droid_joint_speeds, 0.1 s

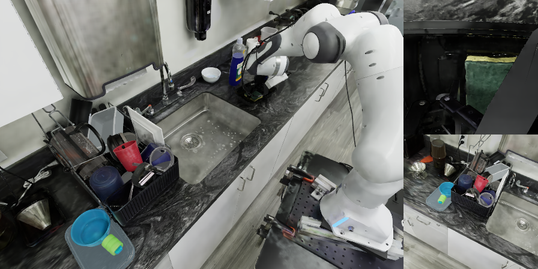R joints -36 47 -8 -95 18 149 -38, 532 -484 20, 16 -6 -99, 33 94 -1, 84. Camera 219 557 784, 37 -59 -72, -84 -54 0

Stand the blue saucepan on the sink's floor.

[0.07, -0.36, -0.07, -0.18, -0.06, -0.18, 0.06, 0.00]
